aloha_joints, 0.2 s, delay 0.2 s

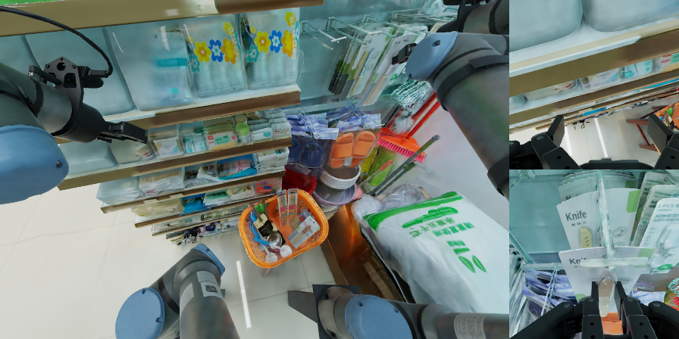R joints -97 -95 -84 -45 105 -14, 667 -428 1346, 73 17 -67, 23 -97 0, 19. L joints -44 -55 -110 -84 70 41, 380 347 1271, 48 0 -88, -1 -100 -1, 88. Camera 70 7 1602, 56 2 -83, 3 -100 -1
[-0.776, -0.955, -1.918, -1.467, 1.224, 0.723, 1.00, -1.696, -1.656, -1.461, -0.788, 1.838, -0.252, 0.22]

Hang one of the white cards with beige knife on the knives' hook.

[-0.776, -0.955, -1.918, -1.467, 1.224, 0.723, 1.00, -1.684, -1.688, -1.435, -0.779, 1.830, -0.244, 0.00]
